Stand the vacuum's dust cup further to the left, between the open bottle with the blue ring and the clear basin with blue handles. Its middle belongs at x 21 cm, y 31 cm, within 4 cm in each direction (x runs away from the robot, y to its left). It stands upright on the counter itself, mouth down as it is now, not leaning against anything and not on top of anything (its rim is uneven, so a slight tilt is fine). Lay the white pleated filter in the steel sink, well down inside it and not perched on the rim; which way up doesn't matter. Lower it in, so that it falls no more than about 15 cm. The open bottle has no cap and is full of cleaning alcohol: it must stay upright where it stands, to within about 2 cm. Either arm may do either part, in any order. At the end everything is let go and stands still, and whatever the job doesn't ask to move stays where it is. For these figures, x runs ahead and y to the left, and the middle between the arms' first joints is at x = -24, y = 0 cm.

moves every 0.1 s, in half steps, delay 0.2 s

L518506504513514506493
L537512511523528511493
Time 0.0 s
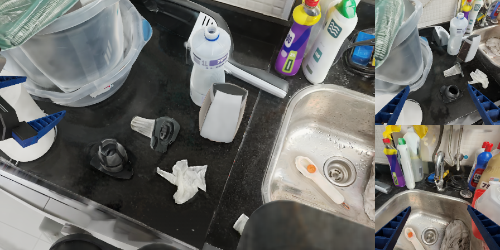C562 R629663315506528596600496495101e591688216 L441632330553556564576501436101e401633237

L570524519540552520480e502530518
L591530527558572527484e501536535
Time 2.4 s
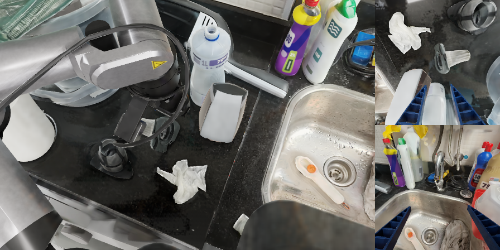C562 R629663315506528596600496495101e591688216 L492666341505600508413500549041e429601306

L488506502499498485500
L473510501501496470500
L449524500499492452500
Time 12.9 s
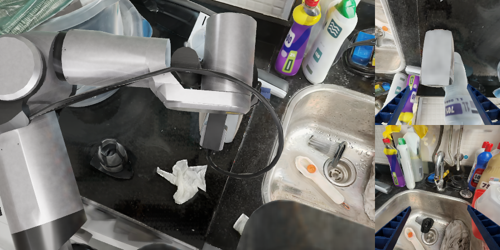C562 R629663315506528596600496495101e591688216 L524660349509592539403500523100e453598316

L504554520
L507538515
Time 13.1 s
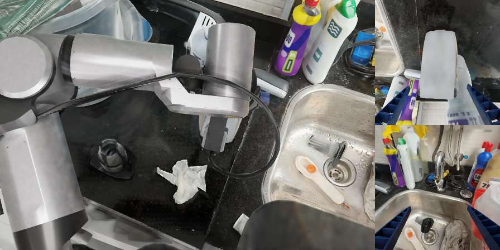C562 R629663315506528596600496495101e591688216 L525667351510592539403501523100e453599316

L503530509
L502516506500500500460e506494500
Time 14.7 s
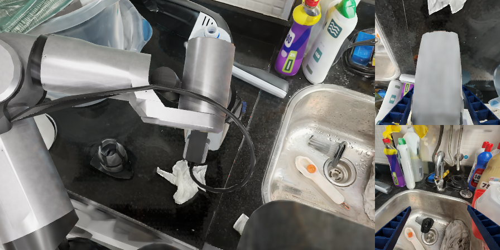C562 R629663315506528596600496495101e591688216 L516666345509592539403500523076e446593311

hold
hold
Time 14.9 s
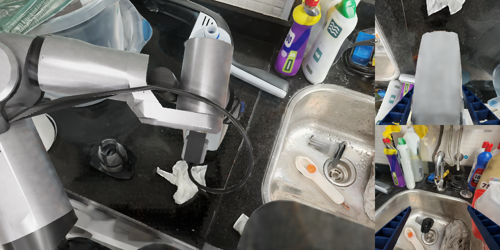C562 R629663315506528596600496495101e591688216 L516666344509592539403500523076e445592311

hold
L484500508500496500490
L465500514500494500490
L429500528500486500490
L403502538500480500490
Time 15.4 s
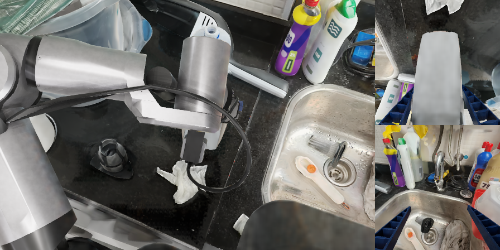C562 R629663315506528596600496495101e591688216 L514666345509592539402500522076e443592310

L395502558500478500490
L401504569500478500490
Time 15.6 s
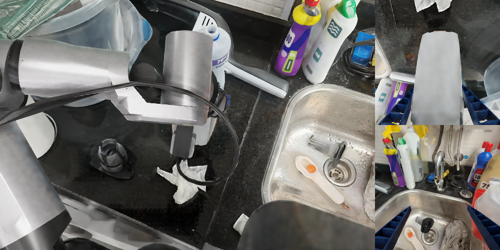C562 R629663315506528596600496495101e591688216 L506666349507592540401500517076e438593308

L414512571500478500490
L427522564498480501490
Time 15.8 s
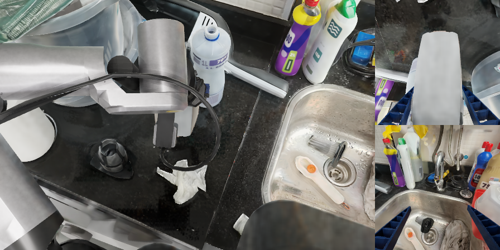C562 R629663315506528596600496495101e591688216 L496666355504591540400500510076e432594305

L458536537498488501490
L482546515
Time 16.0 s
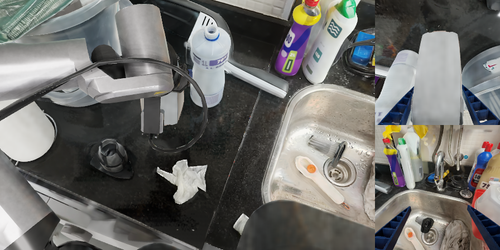C562 R629663315506528596600496495101e591688216 L488667362501591540400500502076e429595304

L497540499
L499526496
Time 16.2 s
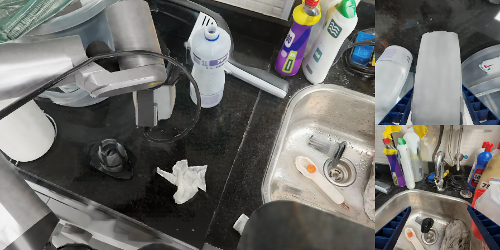C562 R629663315506528596600496495101e591688216 L484670365499591541400500499076e428597304

L499512498
L500506500
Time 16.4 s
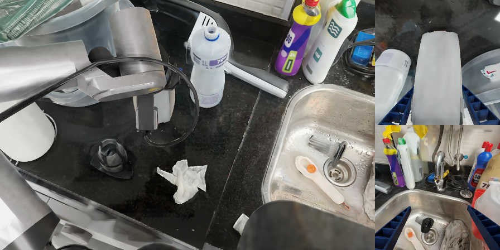C562 R629663315506528596600496495101e591688216 L484674365499592540400500499076e429598304

hold
hold
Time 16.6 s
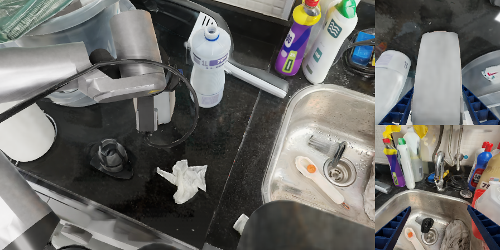C562 R629663315506528596600496495101e591688216 L484674365499592540400500499076e429598305

L500502500500500500520
L500502500500500500520
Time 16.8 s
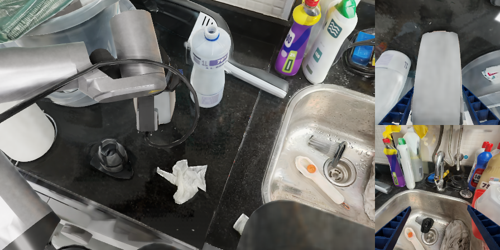C562 R629663315506528596600496495101e591688216 L484674365499592540400500499076e429598305

L499502498500500500517
hold
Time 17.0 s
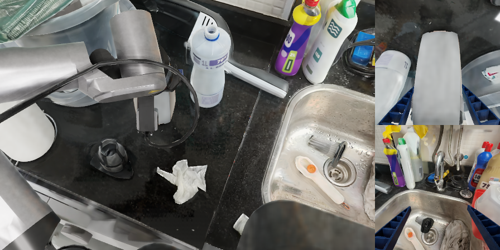C562 R629663315506528596600496495101e591688216 L484674365499592540400500499084e429598305

hold
hold
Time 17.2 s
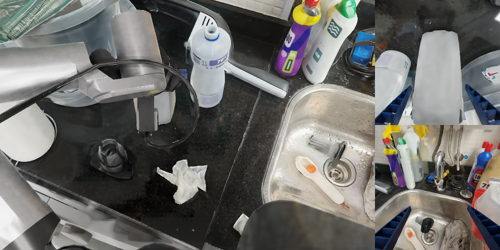C562 R629663315506528596600496495101e591688216 L484675365499592540400500499094e429598305

hold
L501486483
L499472466
L504442435
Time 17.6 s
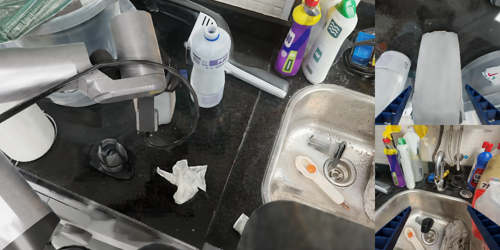C562 R629663315506528596600496495101e591688216 L484675364499592540400500499094e428598304

L506422411
L515416411502502499507
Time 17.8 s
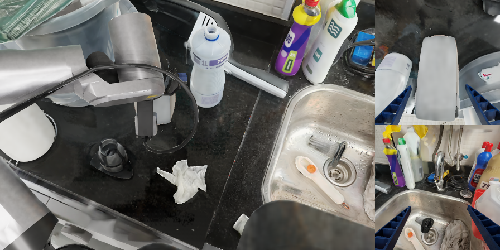C562 R629663315506528596600496495101e591688216 L483671360499592539400500498094e427596302

L517422418502502499507
L513444445
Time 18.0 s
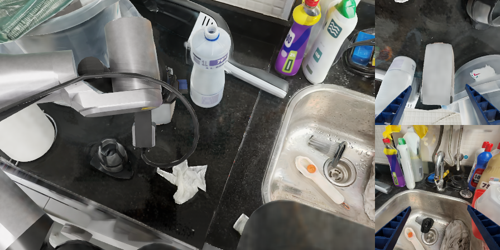C562 R629663315506528596600496495101e591688216 L484664350499592539400500498095e425594299

L510462467
L503482484
